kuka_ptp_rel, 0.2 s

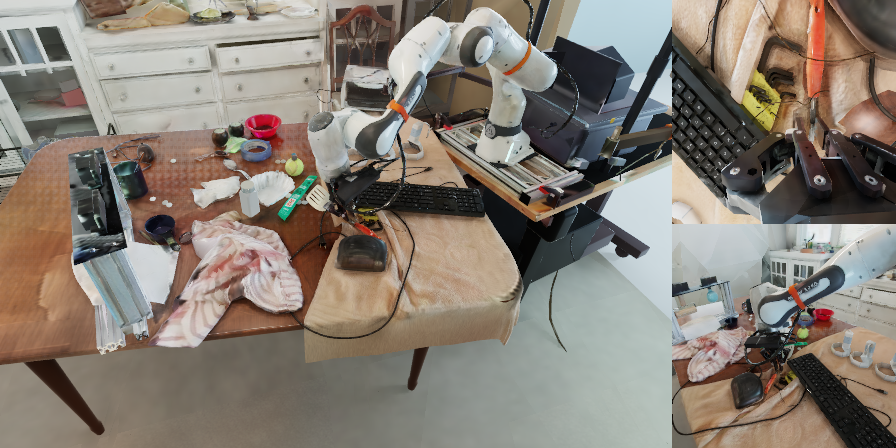R joints -1 54 10 -70 -6 110 87, 685 89 29, -24 4 -97, 95 21 -23, 16. Camera 1190 938 877, -36 -65 -67, -88 47 1

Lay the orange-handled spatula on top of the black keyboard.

PTP_REL {A1 -0.20, A2 0.36, A3 0.10, A4 -0.07, A5 0.14, A6 0.47, A7 -0.23}
GRIP(16.0)
